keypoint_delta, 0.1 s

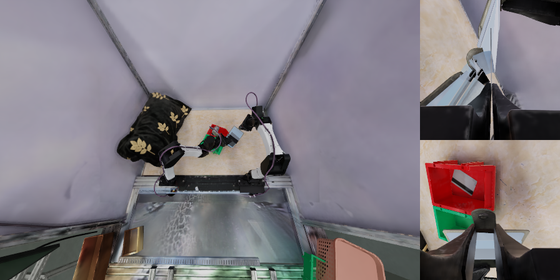R 212 740 521, -20 80 57, 79 47 -38, 20. L 131 784 435, 83 8 55, 35 -83 -42, 1. Camera 972, -3 87 49, 100 4 0

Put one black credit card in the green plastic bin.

R504501512492507486485503491 L492501489500502502503495498
